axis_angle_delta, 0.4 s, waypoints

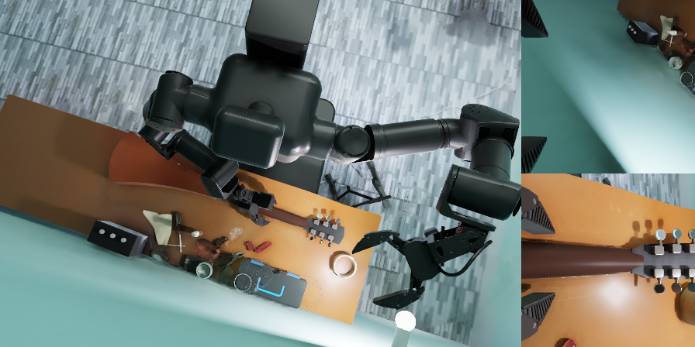R 176 87 23, 5 55 -83, 100 -8 1, 72. L 315 305 633, 54 -73 -42, 81 59 0, 108. Camera 283 76 1494, -17 -4 -99, -25 97 0

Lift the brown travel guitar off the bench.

right position: -0.1 0.0 -1.7; rotation: 0.13 0.71 -0.69 0.3; gripper: 7.0
